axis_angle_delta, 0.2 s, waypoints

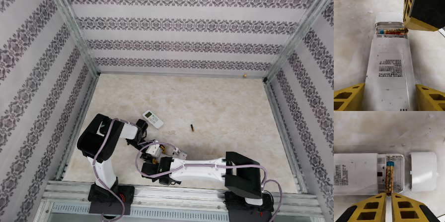R 113 24 41, 34 -16 -93, -39 -92 1, 5. L 173 95 12, -33 -78 -54, -92 39 1, 53. Camera -88 45 872, 53 3 -85, 5 -100 -1

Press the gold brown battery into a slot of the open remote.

right position: 0.6 -0.4 -1.4; rotation: 0.18 -0.10 0.98 0.3; gripper: 0.6
left position: 0.1 0.2 -0.4; rotation: 0.95 -0.07 0.30 1.8; gripper: 3.8
